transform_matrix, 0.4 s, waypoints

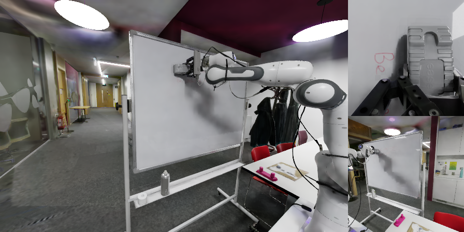R 724 307 846, 93 36 -7, 6 2 100, 56. Camera -43 806 639, 86 -49 -14, -49 -87 4
matrix: -0.357 0.063 0.932 0.724 0.934 0.018 0.357 0.307 0.005 0.998 -0.065 0.846; gripper: 0.056

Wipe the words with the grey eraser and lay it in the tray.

matrix: -0.348 0.045 0.936 0.695 0.937 0.008 0.348 0.326 0.008 0.999 -0.045 0.836; gripper: 0.016
